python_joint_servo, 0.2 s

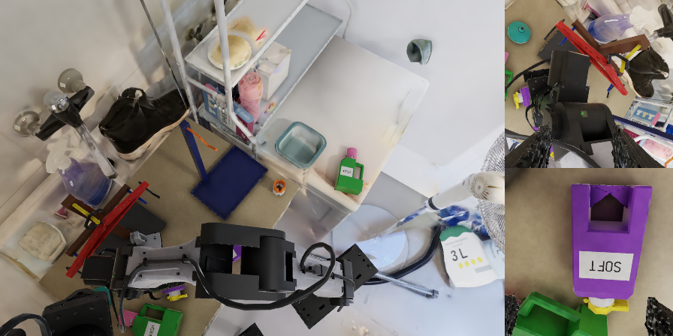R joints 52 125 84 -44 1 72, 250 177 156, 5 4 -100, -34 -94 -6, 83. L joints 29 57 86 -82 13 -41, 200 218 504, 62 9 -78, 73 -44 53, 42. Camera 71 30 987, 32 -23 -92, -58 -81 0
right.servo_j([0.916, 2.186, 1.460, -0.775, 0.010, 1.257])
right.gripper.move(0.083)
left.servo_j([0.500, 1.002, 1.508, -1.424, 0.229, -0.723])
left.gripper.move(0.042)

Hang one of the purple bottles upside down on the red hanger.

right.servo_j([0.919, 2.207, 1.438, -0.794, -0.002, 1.268])
right.gripper.move(0.084)
left.servo_j([0.499, 1.000, 1.514, -1.421, 0.235, -0.721])
